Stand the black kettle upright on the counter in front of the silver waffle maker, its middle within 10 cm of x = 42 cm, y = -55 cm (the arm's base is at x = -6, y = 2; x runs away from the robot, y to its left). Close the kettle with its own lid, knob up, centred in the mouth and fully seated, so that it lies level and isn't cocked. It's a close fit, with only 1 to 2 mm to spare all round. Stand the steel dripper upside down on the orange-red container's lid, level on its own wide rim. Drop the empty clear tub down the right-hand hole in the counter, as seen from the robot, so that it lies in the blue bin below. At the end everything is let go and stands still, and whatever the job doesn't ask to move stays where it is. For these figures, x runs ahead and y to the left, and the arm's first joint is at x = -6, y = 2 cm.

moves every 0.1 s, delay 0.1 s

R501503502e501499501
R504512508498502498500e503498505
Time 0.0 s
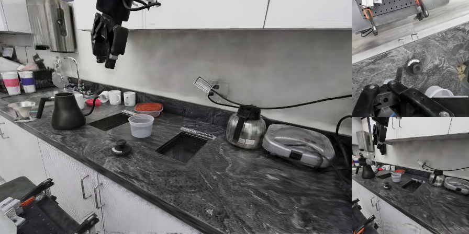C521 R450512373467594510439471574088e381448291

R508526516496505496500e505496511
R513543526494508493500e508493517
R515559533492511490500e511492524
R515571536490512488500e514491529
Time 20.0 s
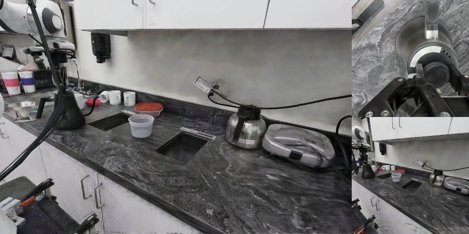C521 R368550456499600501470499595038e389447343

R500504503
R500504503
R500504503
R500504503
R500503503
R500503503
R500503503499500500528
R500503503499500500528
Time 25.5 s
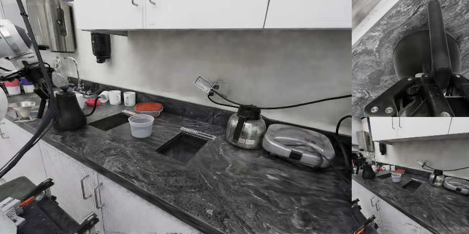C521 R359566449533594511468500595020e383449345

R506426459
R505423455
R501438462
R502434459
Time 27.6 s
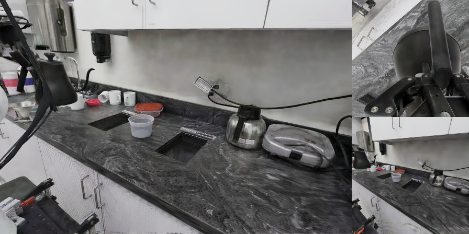C521 R364530427532594512467499595020e392443313

R517503510498500501490e498500505
R530504515498500503490e498500505
R542505520497500504490e498500507
R553506524497500505490e498500508
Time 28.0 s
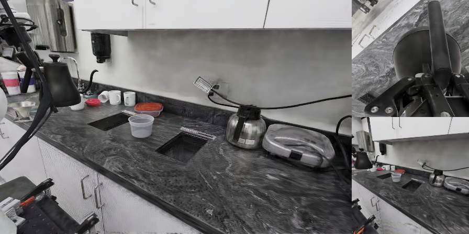C521 R369531429531594509467502595020e392443314

R564508526498499506490e499500509
R574509526498499506490e499500511
R584509524499499507490e500500511
R593510519499499507490e501500512
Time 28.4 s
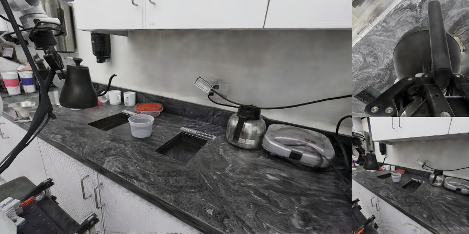C521 R389533434527596505467504594020e391443316

R602510514500499507490e503500512
R609510507501499507490e504500512
R616509499503499507490e506500511
R621508489504499506490e507500510
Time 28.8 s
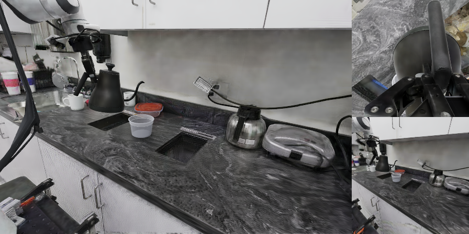C521 R420536436520598503466504594020e392443319

R626507479505499504490e509500509
R628507467506499502490e510500508
R627506456507500501490e511501507
R625506444507500499490e512501505
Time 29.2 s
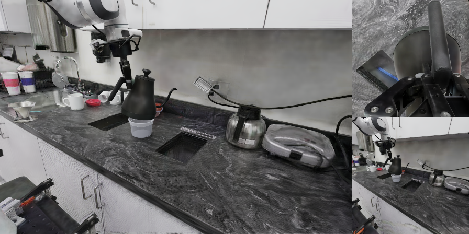C521 R459538427515599505466500594020e395443321

R620505433507501498490e513501503
R614504423507501496490e513501501
R606504416506501494490e513501500
R597503410505502493490e512501498
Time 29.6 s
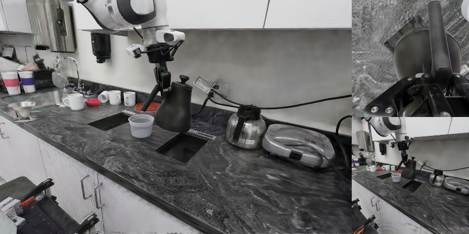C521 R495540405516598510467496594020e399443322

R587503406505502492490e512501497
R576502405504502492490e511501496
R566501406503502491490e509501495
R555500410502502491490e508501495
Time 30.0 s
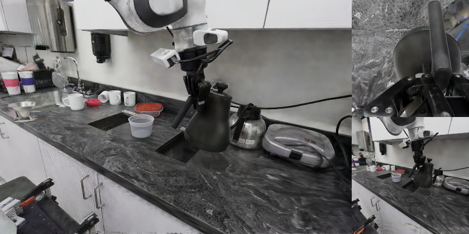C521 R521541374521597512468496595020e402444321

R545500417501503491490e507501495
R536500427501503492490e505501495
R528500440500502493490e504500495
R521499455501502493490e503500496
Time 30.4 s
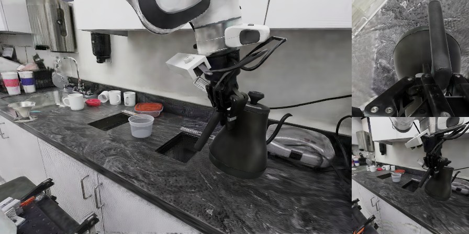C521 R534541347527596510470498595020e405444319

R515498472501501494490e501500498
R510498487501501495490e500500499
R507498497501501496490
R506498502502501496490
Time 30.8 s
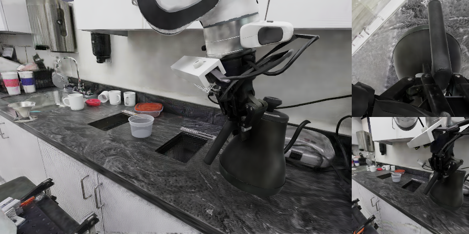C521 R537541337529595509470499595020e406444318

R506498502502501496490
R506498501502501496490
R506498501501501496490
R504499501501501497490
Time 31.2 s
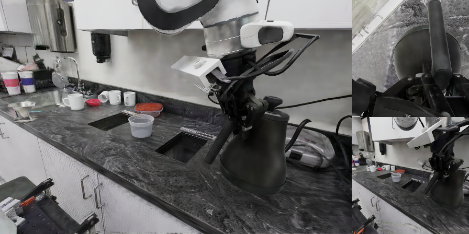C521 R538541337530595510470499595020e406444318

hold
hold
R499501499
R498500499
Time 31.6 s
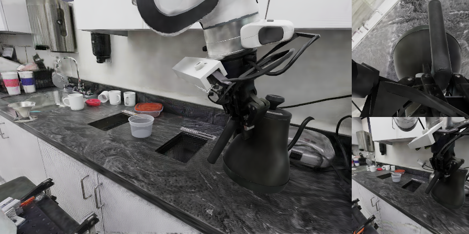C521 R539541338532594511471499596020e406444319

hold
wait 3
R507510501
R515521502
R523534503
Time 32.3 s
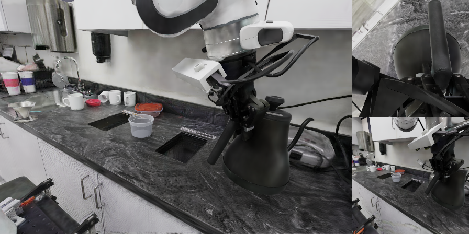C521 R539542337532594511471499596020e407444319

R529543504
R530544504
R530545505
R530545505
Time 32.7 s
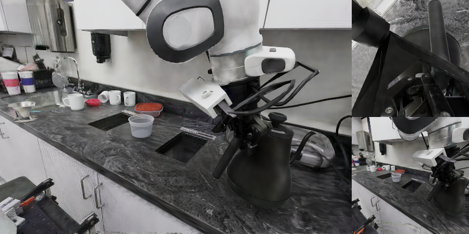C521 R544552338532594510472499596020e415446320

R526536504
R520530503
R515525503
R511520502
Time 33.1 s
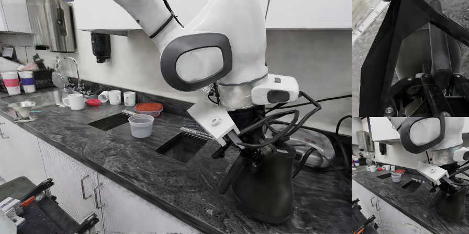C521 R548563338532594510472499596020e424449321

R509517502
R507511502
R507507502
R505506502500499501540
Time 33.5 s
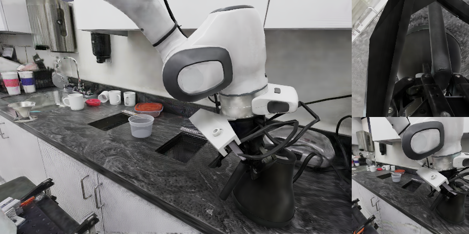C521 R550567338533594510472499596020e427451322

R505506502500499501540
R505506502500499501540
R501509501499499502533
R498512501499499503524
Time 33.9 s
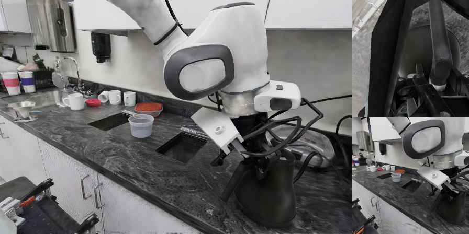C521 R551565339534593511472499596043e427451322

R497513500499499503515
R498510500499499502506
R499506500
hold
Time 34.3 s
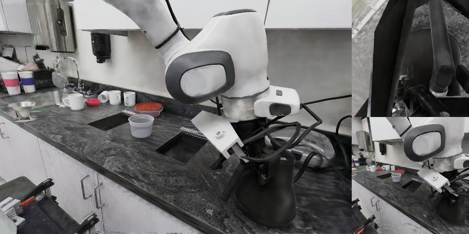C521 R551568339533594511471499596062e429451322

hold
R499498500
R498498500
R498499500
R498499500
R490483497
R483467495
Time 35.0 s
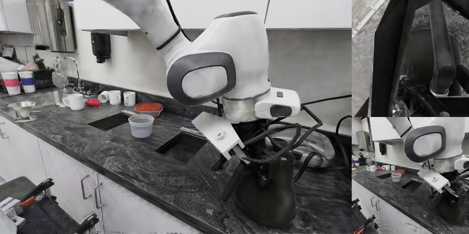C521 R551569339532594511471499596062e429451322

R473446492
R464431488
R467446488
R472467489
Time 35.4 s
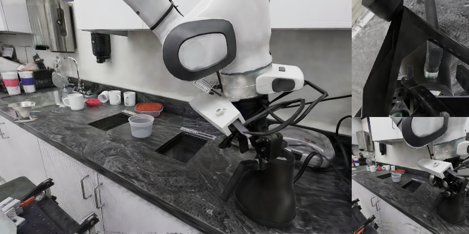C521 R548555339532594511470499595062e421448321

R480489492
R487502493
R491506494
R495503495
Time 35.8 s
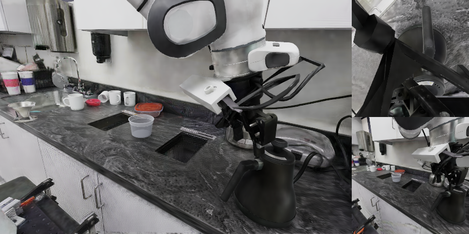C521 R543549337532594511469499595062e413446319

R498498497
R501495499
R501495500
R501497500
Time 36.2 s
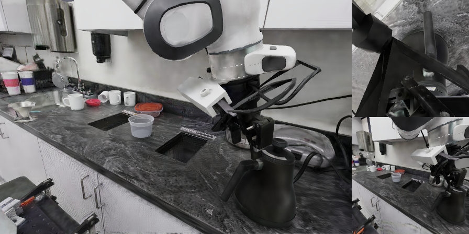C521 R542550336532594510471499596062e412445319

hold
hold
hold
hold
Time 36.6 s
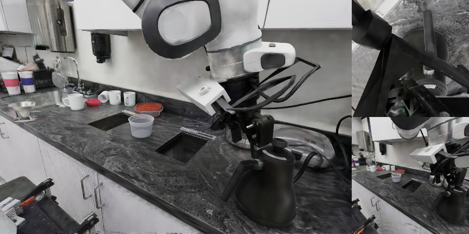C521 R542549336533594510471500596062e412445319

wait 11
R501501504e502501501
R499503513500500501500e503501502
R496504527e503501504
R492506544500499502500e504501507
R487508561500499503500e504501509
R481510574500499503500e504502512
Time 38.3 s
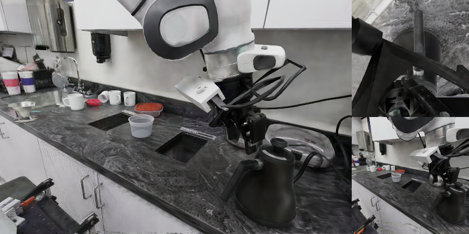C521 R540550343532594510471500596062e412445320

R475511584500500504500e504502514
R468512591499500503500e503502516
R460513596499500503500e502502518
R453513599498500503500e501503519
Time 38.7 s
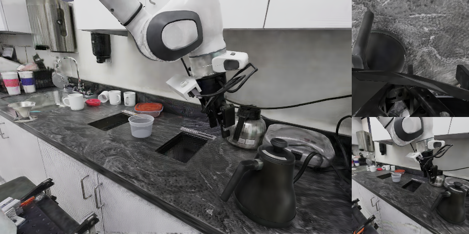C521 R532554369529595510469499595062e413446324

R445513600e500503521
R437513598498500502500e498503522
R431513594498500501500e496503523
R427513588498501500500e494503523
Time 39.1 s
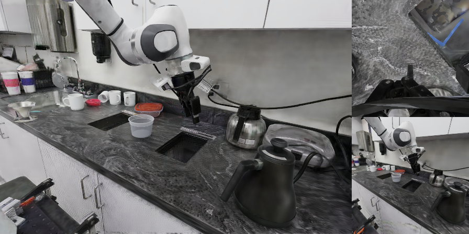C521 R515558401528595510467499594062e412446330

R425512581498501499500e492503523
R423511574499501498500e491503522
R423510567499501497500e490503521
R425509559499501497500e490503520
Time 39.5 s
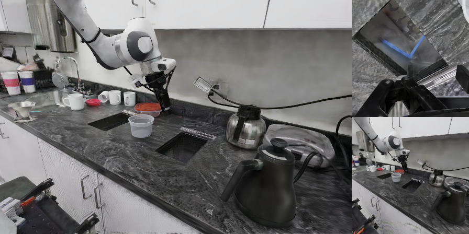C521 R490562428530595511466500594062e409447337

R430508550500501497500e490503518
R436507542500501497500e490503516
R445505534500501497500e491503514
R455504527500502497500e492503512
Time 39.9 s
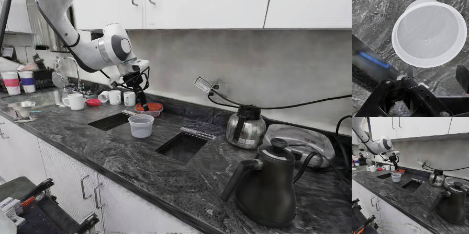C521 R465565445532594514464499593062e405448341

R467502520e494502510
R480501512e496502507
R493500506e498502505
R501499502
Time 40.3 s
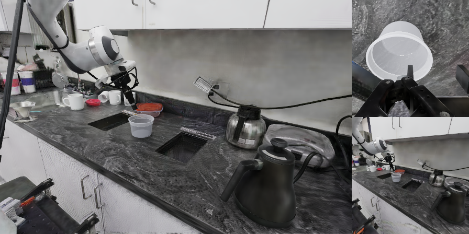C521 R453566451533593515464498593062e403448344

R505498501
R506498500
R505498500
R503499501
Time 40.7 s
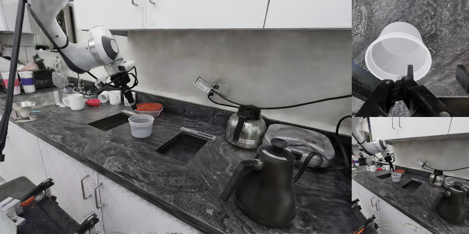C521 R453566451534593514465498594062e403448344

hold
hold
hold
hold
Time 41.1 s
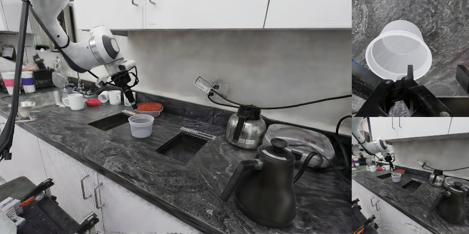C521 R454566452535593513466500594062e403449345

hold
hold
R505513502501499500478
R509527504501499500478
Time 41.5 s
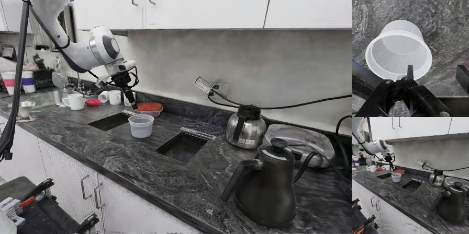C521 R454566452535593512466500594061e404449346

R511535506501499500481
R512538508501499501490
R511535509
R511531511
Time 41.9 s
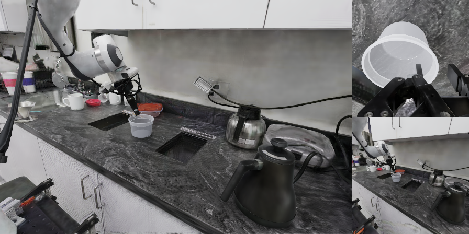C521 R457575452535593511466502594040e406451350

R508520509
R506511508
R503504506503500500460
R502500505503500500460
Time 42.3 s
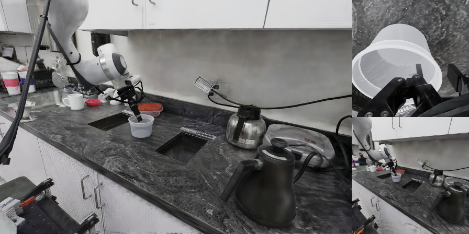C521 R459581453535593511466502594039e408454355

R501499504503500501462
R500500503503499501472
R500500502502499501482
R500501500501500501491
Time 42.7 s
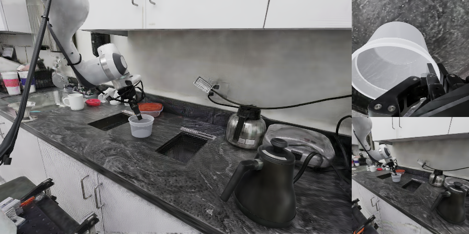C521 R459581454535593513466500594007e408454355

R500501499501500501495
R499502499
R498502498
R498502498
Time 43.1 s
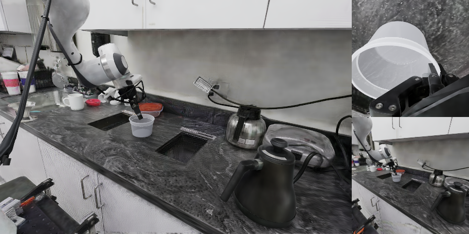C521 R460581455535593513466499594005e408454355

R497503498
R497503498
R497503498
R497485498
R497468498
R497468498
R497472496
R497481494
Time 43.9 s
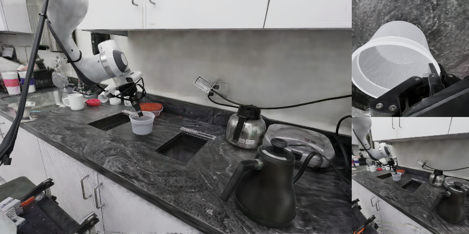C521 R460576456535592516466497594005e408453353

R496489493497499501496
R496492493496499501496
R496493493496499501496
R497492494
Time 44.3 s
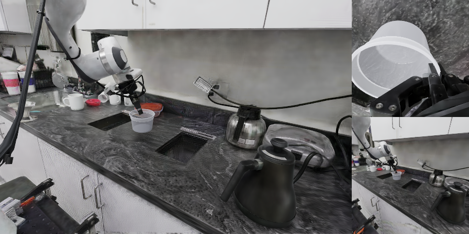C521 R460574455535593515465498594005e407452352

R498493497
R499496498
hold
hold
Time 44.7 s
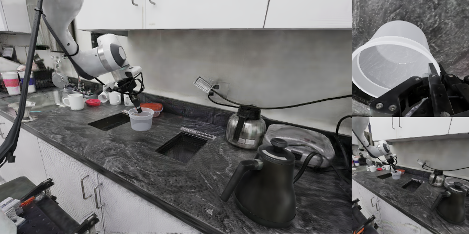C521 R460572454535593513465500594005e406451350

R500502499
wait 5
R513501494499505500496
R526501486496509500496
R529501485496510499496
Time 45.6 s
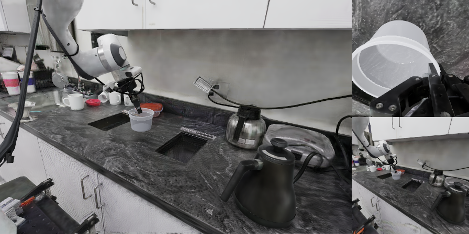C521 R460573453534593512466501594005e407451350

R537500484495512499496
R540499484494513499496
R544500483493515499496
R536502490495512499496
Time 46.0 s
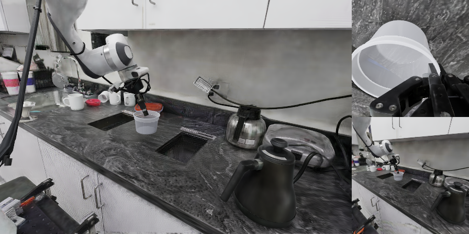C521 R470572445535594502477506597005e408452350

R537504491495512499496
R539505490494513499496
R544505487493515498496
R537504492495513498496
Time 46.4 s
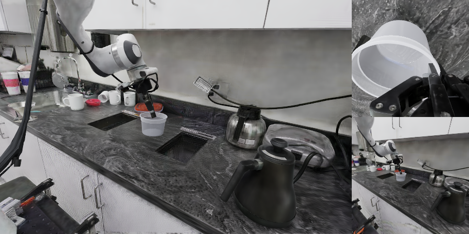C521 R480572439534594493488512599005e411453351

R539505492495513498496
R540505490494514498496
R545504487493516498496
R539504492494514498496
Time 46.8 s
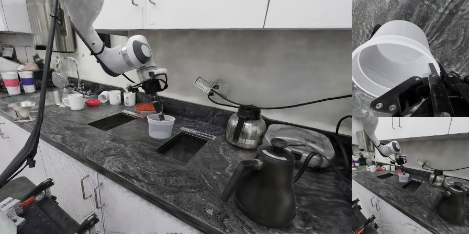C521 R490572432533593483499518598005e414455354

R540505491494514497496
R542505490494515497496
R546505487493516497496
R539504492495513497496
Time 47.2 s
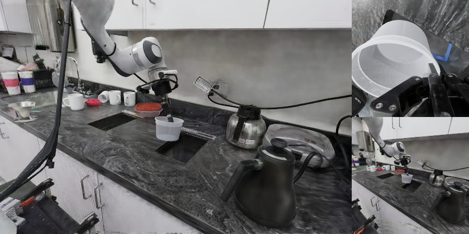C521 R500573426530591473511524596005e418458357

R537513494495512497496
R534521495495512497496
R526531498496510497496
R520538502497507497496
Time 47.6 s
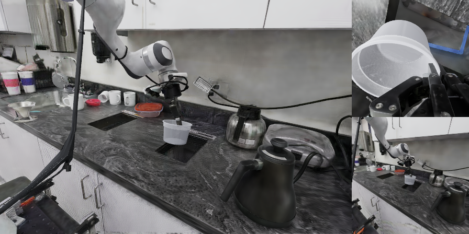C521 R509575421527590466521529594005e422462361

R514542505498505497496
R511542508499503497496
R510531510500503496496
R510519510501502496496
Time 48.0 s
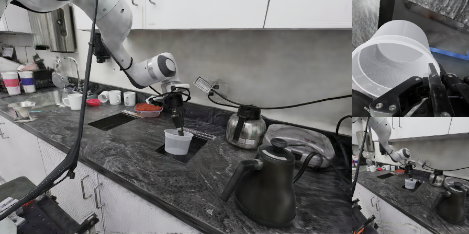C521 R510586420525589462524532592005e426468366

R511508509501502496540
R511503509501502496540
R510501508501502496540
R509503507501502496530
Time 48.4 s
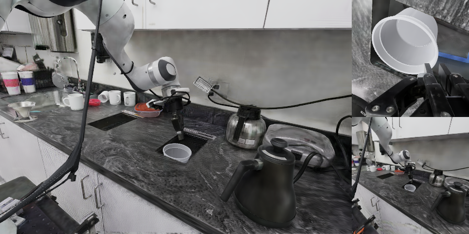C521 R511589421525589462524532592020e427470367

R508504506501501497521
R506504505500501497512
R503503503
R501501502
